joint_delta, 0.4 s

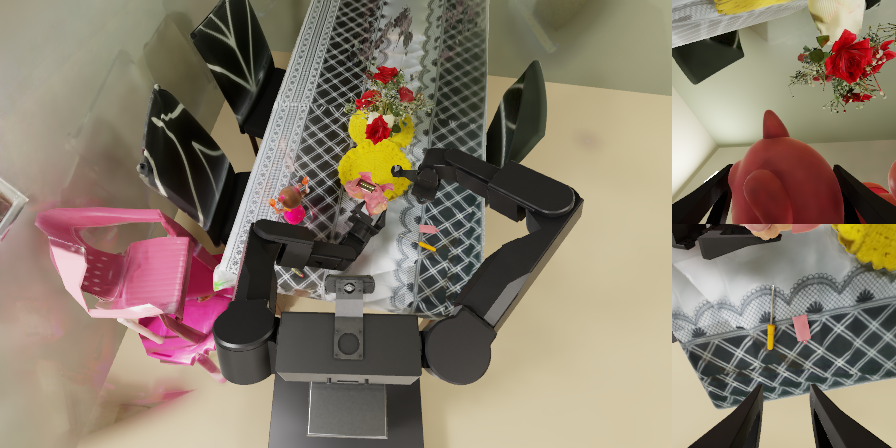R joints -102 39 117 -85 -91 26 69, 482 -216 249, 1 -1 -100, 94 -35 1, 31. L joints 58 -7 -113 77 -111 -60 -27, 522 -85 136, 87 -49 7, 44 83 36, 66. Camera -160 4 1281, 47 3 -88, 3 -100 -2

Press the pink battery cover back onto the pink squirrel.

R631513471633682662378531 L500500500500500500500459
